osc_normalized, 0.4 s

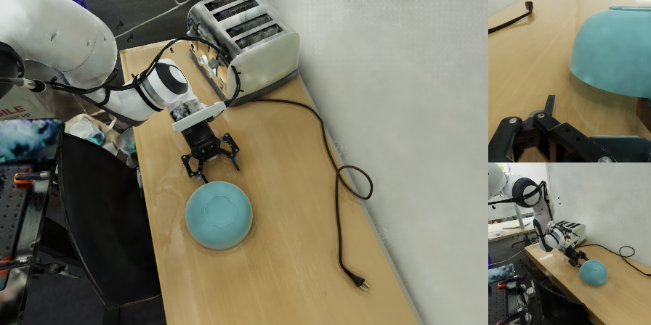R 640 88 24, 44 -82 -36, -89 -46 -2, 85. Camera 667 -263 804, 3 45 -89, 100 -6 0

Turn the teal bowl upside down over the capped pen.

[-0.047, 0.116, 0.199, 0.089, 0.042, 0.000, -0.92]
